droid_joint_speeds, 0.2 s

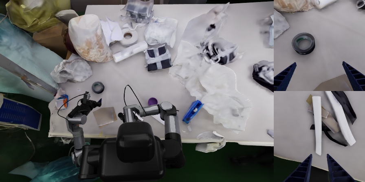R joints -72 -23 75 -106 -66 90 -9, 220 11 82, -1 0 -100, 28 -96 0, 34. L joints -2 28 23 -125 48 74 101, 432 312 200, 76 -24 -61, -27 -96 4, 103. Camera 78 -37 1256, 35 -1 -94, -6 -100 -1

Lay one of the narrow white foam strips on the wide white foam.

[0.00, 0.02, 0.01, 0.00, 0.01, 0.00, 0.02, 0.67, 0.00, 0.00, 0.00, 0.00, 0.00, 0.00, 0.00, 0.00]
